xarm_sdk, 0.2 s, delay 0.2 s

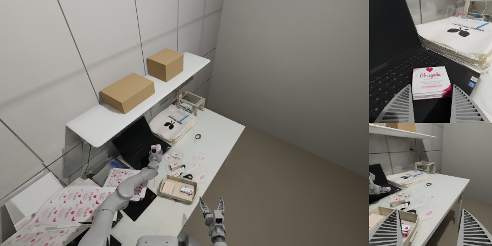R 347 -258 236, 94 0 -33, 0 -100 -1, 119. L 826 138 33, 83 7 -56, 8 -100 0, 80. Camera -63 -61 1311, 70 -3 -72, -1 -100 3
right.set_servo_cartesian([347.0, -258.2, 235.7, -178.3, -70.5, -1.6])
right.set_gripper_position(842)
left.set_servo_cartesian([826.2, 137.9, 33.3, -179.8, -56.2, 4.4])
left.set_gripper_position(566)

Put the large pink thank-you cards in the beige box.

left.set_servo_cartesian([825.7, 136.0, 35.1, -179.8, -56.3, 3.9])
left.set_gripper_position(439)
